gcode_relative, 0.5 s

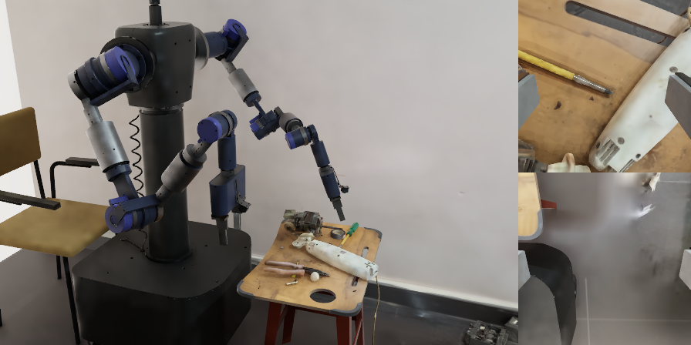R 420 -473 287, 2 1 -100, 2 -100 -1, 89. L 612 67 141, 38 -5 -93, 28 -94 16, 72. Camera 947 -1673 937, -33 88 -34, 94 35 0

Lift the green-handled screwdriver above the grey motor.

T2 G91 G1 X12.8 Y88.5 Z-7.0 A-2.8 B11.7 C33.8 S46.7
